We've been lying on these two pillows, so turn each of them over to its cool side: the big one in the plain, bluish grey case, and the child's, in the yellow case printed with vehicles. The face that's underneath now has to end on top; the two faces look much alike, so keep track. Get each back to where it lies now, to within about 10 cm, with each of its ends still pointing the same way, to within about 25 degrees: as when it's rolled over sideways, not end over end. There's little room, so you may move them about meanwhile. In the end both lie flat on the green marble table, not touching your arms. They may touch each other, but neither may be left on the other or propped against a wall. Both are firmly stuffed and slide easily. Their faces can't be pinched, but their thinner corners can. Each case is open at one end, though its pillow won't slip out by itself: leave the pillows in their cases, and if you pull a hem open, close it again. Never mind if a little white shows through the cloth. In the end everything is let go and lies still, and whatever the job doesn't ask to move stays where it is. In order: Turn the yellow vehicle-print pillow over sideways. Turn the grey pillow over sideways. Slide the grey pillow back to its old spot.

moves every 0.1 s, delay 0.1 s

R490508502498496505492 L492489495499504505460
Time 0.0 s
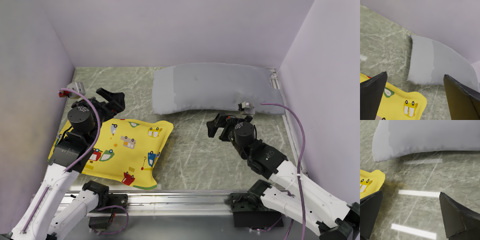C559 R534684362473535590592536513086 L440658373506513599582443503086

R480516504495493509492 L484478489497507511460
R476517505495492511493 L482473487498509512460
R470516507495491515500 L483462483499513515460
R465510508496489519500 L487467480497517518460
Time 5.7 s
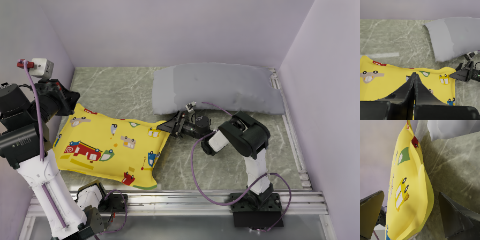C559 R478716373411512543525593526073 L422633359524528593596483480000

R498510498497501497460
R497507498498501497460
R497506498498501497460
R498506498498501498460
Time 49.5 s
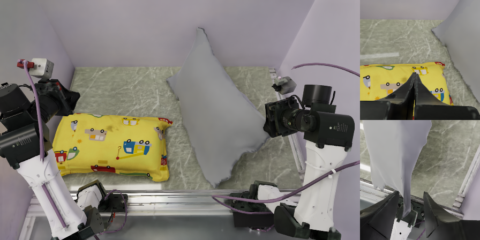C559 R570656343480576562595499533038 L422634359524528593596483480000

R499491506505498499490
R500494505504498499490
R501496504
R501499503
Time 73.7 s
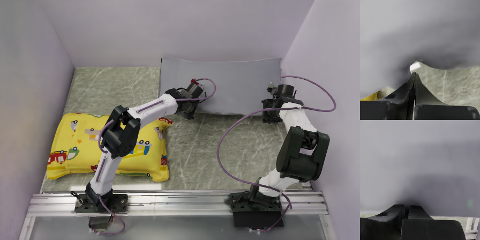C559 R594719383502589546600500495000 L510722393524585547591497458000

R500501497 L499498500
R500501497 L499498500
R500501497 L499498500
R500501497 L499498500
R501501497 L500498500
R501501497 L500498500
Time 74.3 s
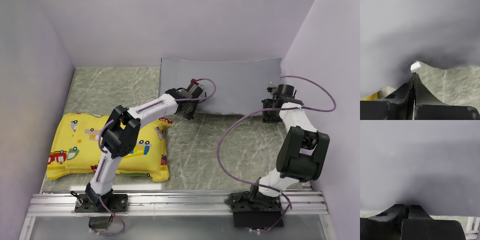C559 R594719383502589546600500494000 L510722393524585547591497458000

R501501497 L500498500
R499484481 L497482486
R498467466 L494466472501499499500
R494454459506502503519 L478453469502498496514
R489451459512503506519 L464445471504496494507
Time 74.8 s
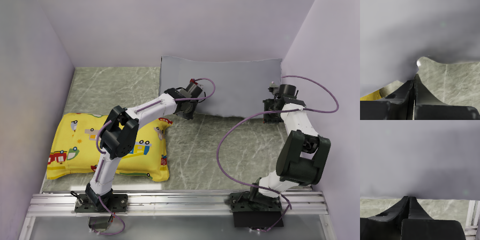C559 R594711379504587549600500493002 L507717390524585547591497459000

R485465466514503508540 L458454478504495493517
R481484471511503511531 L457469485504495493508
R480496477508502512523 L457485491502495494509
R482497482509503512535 L459493491502496494516
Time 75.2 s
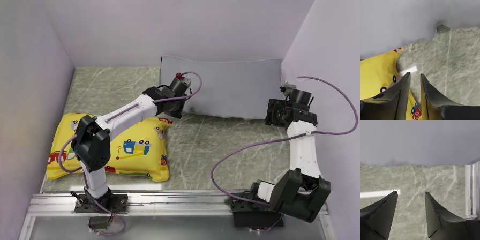C559 R591698371503576565599506489047 L493702384526581553593494464017

R484492485511503511530 L464489491503497492515
R485488487514503510522 L467484491505498491511
R486485490515503510511 L468480492507499490515
R486486491516503510509 L467481492507499490514
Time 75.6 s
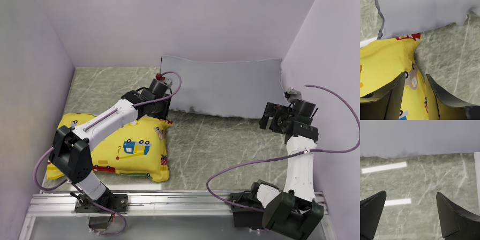C559 R588693366500567575598516486079 L479698381527578557595489470035

R486486491515502510507 L468485492506499491511
R486486492516502510500 L467487492506499491516
R487486492516502510500 L468487492506500491515
R487486493516502510500 L468488492506500492511
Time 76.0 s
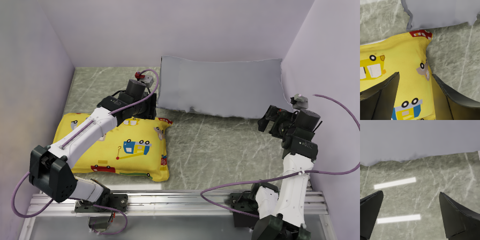C559 R584686362500552585596525485085 L465692379529572563595483475060

R487486493515502510500 L468487492506501492515
R487484493516502510500 L469488492506501491514
R488486493515501510500 L469490491506501492510
R492492496511501508500 L470491490506501492512
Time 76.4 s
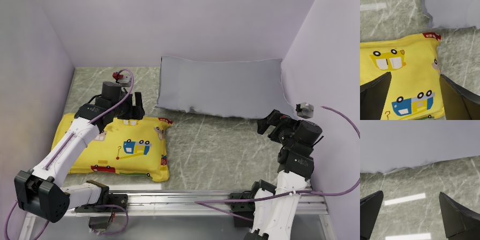C559 R581680358500537593593535486085 L451686377530565570595477480074

R495497500506499505500 L471490489506502492511
R497503504502498503500 L471491488505502491508
R498506504 L471493487505502491500
R499507504 L472495485505503491500
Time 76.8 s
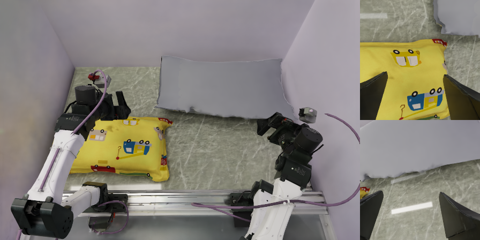C559 R580677357499531595591539488085 L437680375529556578595472485085

R500507504 L475497485504504492500
R500506503 L476496484504504492500
R500503502 L476495485505504491500
R500501502 L482497486504505492500
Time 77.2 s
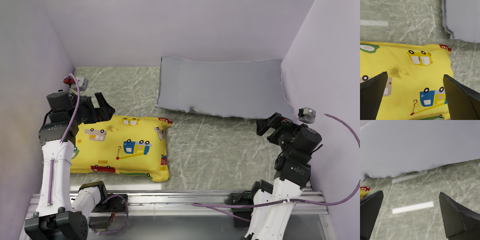C559 R580678358498531595591539489085 L424676371526549583594467490085

L481496486505505491500
L481495486506505491500
L483495488506505491500
L482491488508504491500
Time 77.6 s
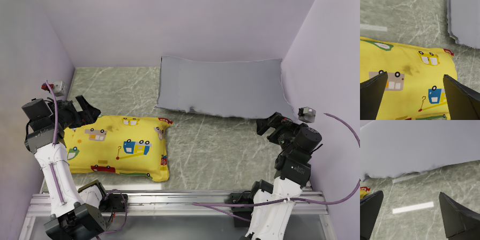C559 R580678358498531595591539489085 L411673367522543587592462495085

L484489489508505491500
L482488490509504491500
L490490494507506492500
L496490496507507493500
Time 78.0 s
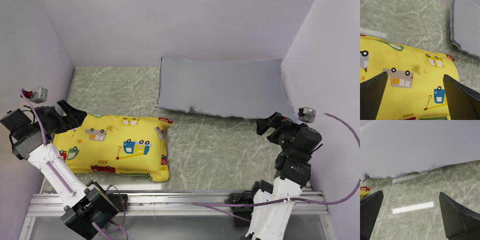C559 R580678358498531595591539489085 L402671363520537591590457498085

L499489497507507494500
L496489496507505495500
L496491497507504495500
L498493498506505495500
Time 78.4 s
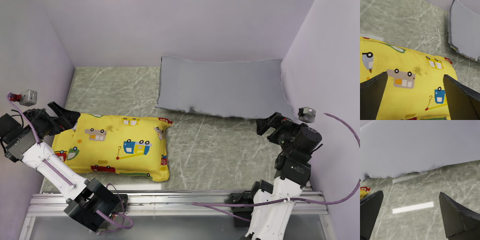C559 R580678358498531595591539489085 L399669362520532592589455496085

L499493499506505495500
L499494499505505495500
L499493499505505495500
L499493499505505496500
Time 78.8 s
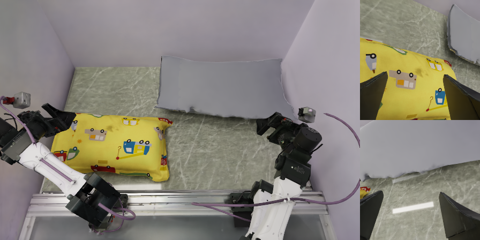C559 R580678358498531595591539489085 L396668360520529594588453496085

L502494500505505496500
L504496501504505496500
L506497502503505496500
L506497502503505497500
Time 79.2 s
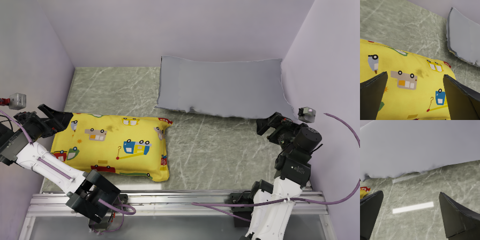C559 R580678358498531595591539489085 L395667360520528594588453496085

L506498502503505497500
L506498502503505497500
L505498502502504497500
L504500502501503497500
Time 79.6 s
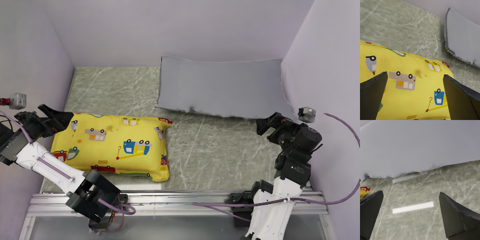C559 R580678358498531595591539489085 L396666360522526594587452493085

L503500501
L502500501
hold
hold
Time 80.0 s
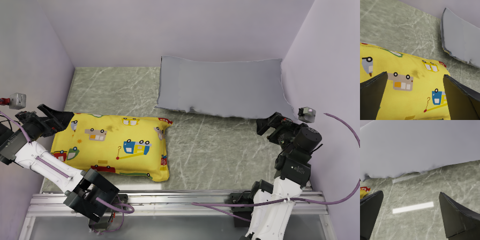C559 R580678358498531595591539489085 L396666360524525594586450491085

hold
hold
hold
hold
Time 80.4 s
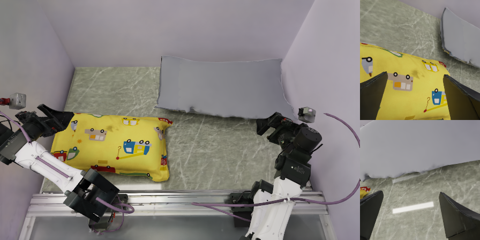C559 R580679358498531595591539489085 L396666360524525594586450491085

hold
hold
hold
hold
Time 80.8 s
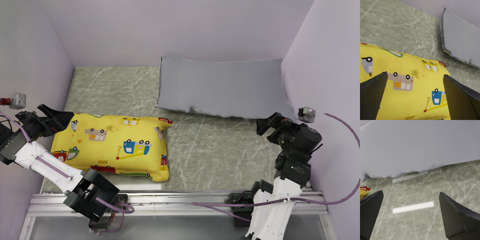C559 R580679358498531595591540489085 L396666360524525594586450491085

hold
hold
hold
hold
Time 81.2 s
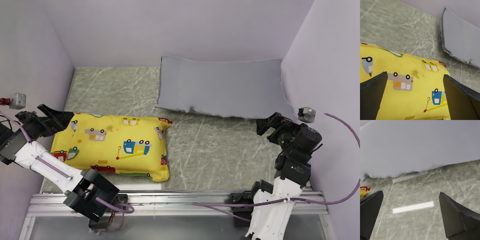C559 R580679358498531595591540489085 L396666360524525594586450491085

done
